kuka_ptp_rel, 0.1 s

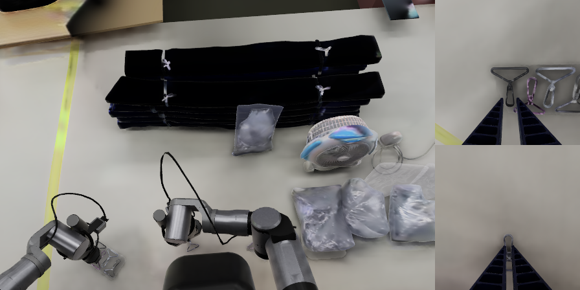R joints -74 -11 76 -74 -61 79 -33, 313 59 13, 7 3 -100, 40 -91 0, 10. L joints -30 82 -53 -103 70 60 91, 282 403 17, 4 2 -100, -58 -81 -4, 21. Camera 50 -44 1299, 44 -2 -90, -8 -100 -1

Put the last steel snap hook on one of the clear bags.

R: PTP_REL {A1 -0.24, A2 -0.27, A3 -0.20, A4 -0.71, A5 -0.28, A6 0.48, A7 0.24}
R: GRIP(0.0)
L: PTP_REL {A1 -0.10, A2 0.61, A3 0.18, A4 -0.60, A5 0.45, A6 0.16, A7 -0.05}
